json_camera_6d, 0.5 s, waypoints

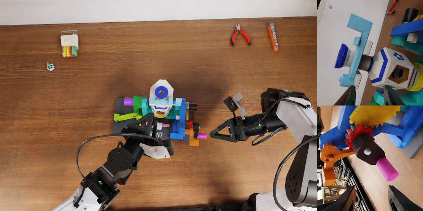R 171 85 794, -87 26 41, 43 0 91, 35. L -19 41 755, 46 -75 49, 28 64 72, 30. Camera 906, 1 -36 -93
{"right": {"position": [0.171, 0.085, 0.794], "rotation": [-0.235, -0.966, 0.105, 0.425, -0.005, 0.905], "gripper": 0.035}, "left": {"position": [-0.019, 0.041, 0.755], "rotation": [0.845, 0.194, -0.499, 0.278, 0.638, 0.718], "gripper": 0.030}}

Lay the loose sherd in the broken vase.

{"right": {"position": [0.171, 0.085, 0.794], "rotation": [-0.234, -0.967, 0.105, 0.424, -0.005, 0.906], "gripper": 0.036}, "left": {"position": [-0.126, -0.057, 0.750], "rotation": [0.651, -0.388, -0.652, 0.754, 0.430, 0.497], "gripper": 0.030}}
